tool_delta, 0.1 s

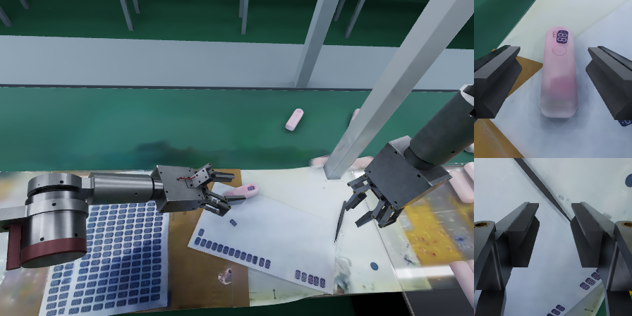R 285 453 197, 3 100 0, 37 -1 -93, 26. L 28 505 275, 75 57 34, 41 0 -91, 52. Camera 549, 5 81 59, 100 -7 0

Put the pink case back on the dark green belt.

R500500500500500500500 L489503510500500500501
